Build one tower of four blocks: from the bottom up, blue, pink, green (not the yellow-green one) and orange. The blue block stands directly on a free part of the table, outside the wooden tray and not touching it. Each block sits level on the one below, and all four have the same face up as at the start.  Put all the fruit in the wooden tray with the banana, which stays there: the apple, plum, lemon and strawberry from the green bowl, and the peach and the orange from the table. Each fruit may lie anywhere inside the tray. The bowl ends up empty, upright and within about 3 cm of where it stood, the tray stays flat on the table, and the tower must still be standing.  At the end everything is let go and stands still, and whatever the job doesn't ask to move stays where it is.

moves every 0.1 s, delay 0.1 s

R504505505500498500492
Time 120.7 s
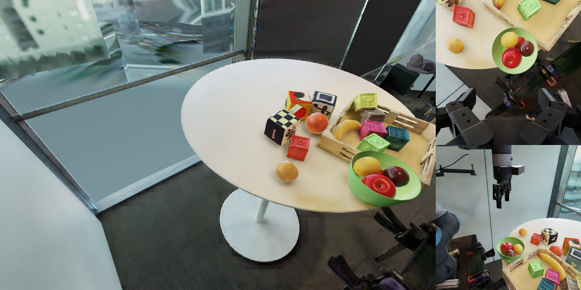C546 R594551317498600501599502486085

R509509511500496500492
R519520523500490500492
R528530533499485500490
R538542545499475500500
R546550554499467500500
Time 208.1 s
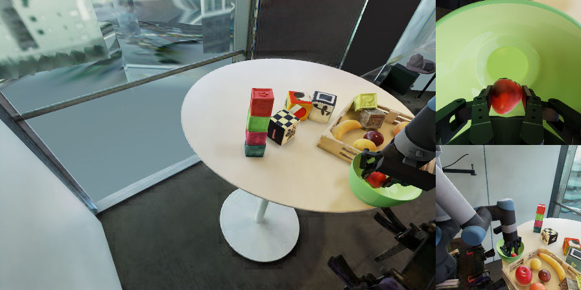C546 R605621333512598517418500557039

R500502499499500500461
R500502499
R500502499
R499493498
R498484496
R496465494499496500490
R494448493499492501490
R494435500498484502490
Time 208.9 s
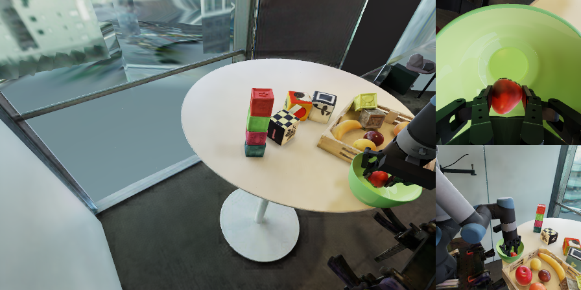C546 R605616332512598516417501556039

R495428506497477502490
R499432521495470502490
R503439533495466502490
R508453550494461502490
R513466562493457502490
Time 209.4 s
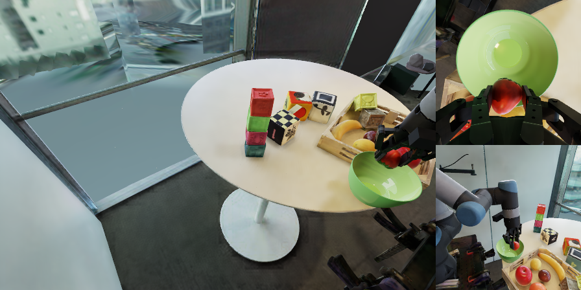C546 R604597337506599514405502531039

R518482576492451502490
R522495586491445501490
R524509591490444500490
R524519593491445499490
R522532582492452498490
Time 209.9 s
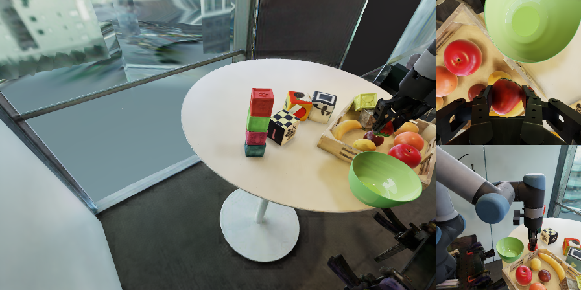C546 R609594360500600507402501478039

R519541570493459498490
R514550549495470498490
R509556533496478499490
R506554519498487499490
R503550511499492500490
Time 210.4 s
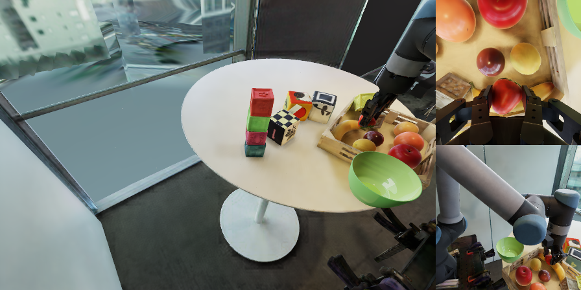C546 R614608377500600501416501445039

R502540506500496500490
R502532503
R501522501500499500520
R501514500500500500520
R501508500499500500520
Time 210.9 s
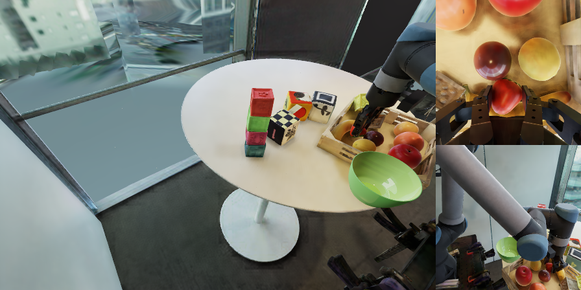C546 R614617378501600501418501442039

R501505500499500500520
R501503500499500500519
R501502500
hold
hold
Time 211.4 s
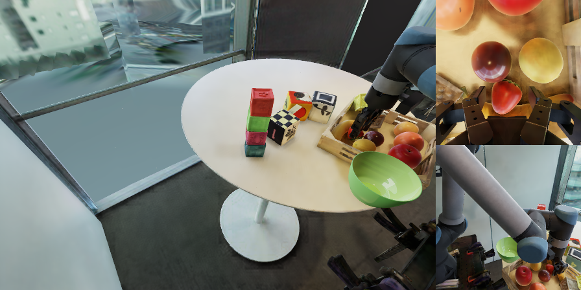C546 R614619378501600500418501442059

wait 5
R500492500
R500484500
R500466500501500500526
R501449500501500500526
R503433500501500500526
R506422499501500500526
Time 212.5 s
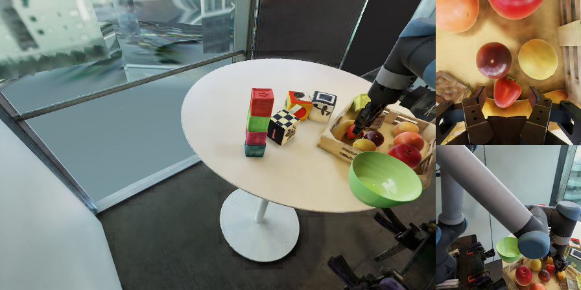C546 R614611378501600500418500442069

R509424498501500500515
R511428498
R511443498
R510455498
R507470498
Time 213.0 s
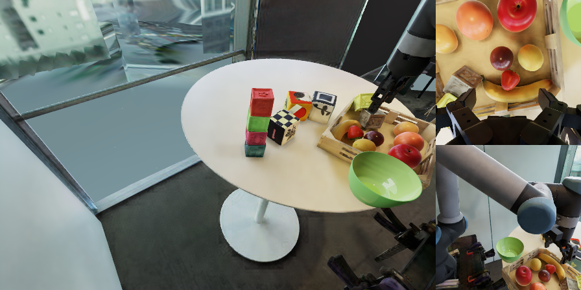C546 R617591378501600500418500442084

R505481499
R503488499
R501493500
R500495500
R500497500
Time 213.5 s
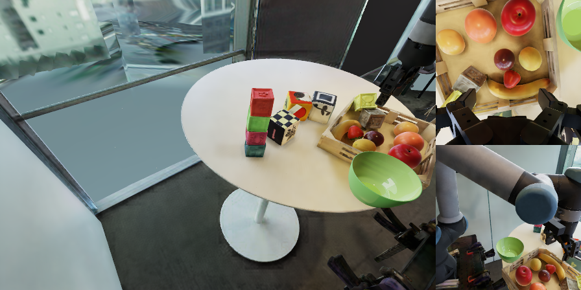C546 R619587378501600500418501442084

R500498500
hold
hold
hold
hold
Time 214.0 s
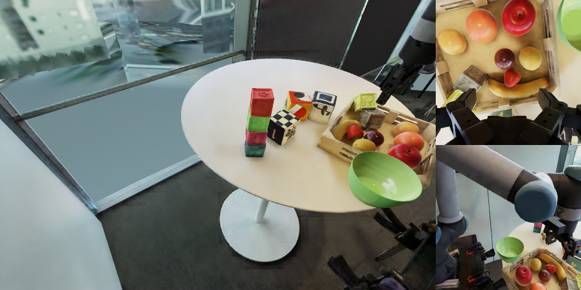C546 R619586378501600501418501442084

hold
hold
hold
hold
hold
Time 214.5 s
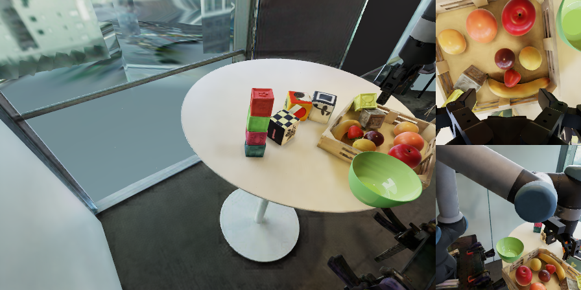C546 R619586378501600501418501442084

hold
hold
hold
hold
hold
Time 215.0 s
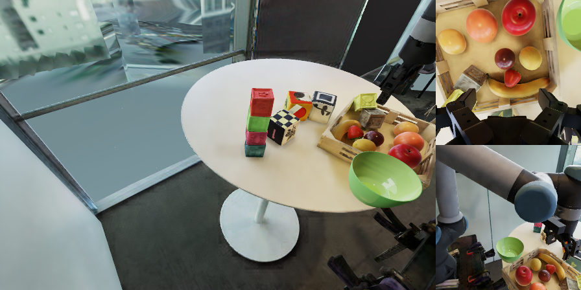C546 R619586378501600501418501442084

done
